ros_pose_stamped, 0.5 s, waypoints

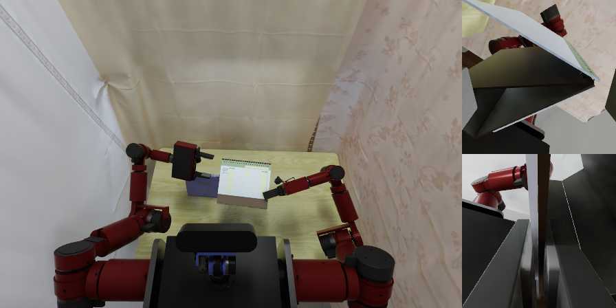R 304 -155 315, -26 95 -16, 38 -5 -92, 4. L 431 69 311, -21 -98 -7, 54 -17 82, 78. Camera -97 -36 1229, 54 1 -84, 0 -100 -1
right_pose: {position: {x: 0.3035, y: -0.1555, z: 0.3148}, orientation: {x: -0.723, y: -0.236, z: -0.032, w: 0.648}}
right_gripper: {position: 0.0043}
left_pose: {position: {x: 0.4312, y: 0.0693, z: 0.3111}, orientation: {x: 0.716, y: 0.142, z: -0.268, w: 0.628}}
left_gripper: {position: 0.0776}

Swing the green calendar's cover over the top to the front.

right_pose: {position: {x: 0.3037, y: -0.1555, z: 0.3148}, orientation: {x: -0.724, y: -0.236, z: -0.033, w: 0.648}}
right_gripper: {position: 0.0000}
left_pose: {position: {x: 0.4422, y: 0.0591, z: 0.2958}, orientation: {x: 0.686, y: 0.250, z: -0.319, w: 0.604}}
left_gripper: {position: 0.0777}
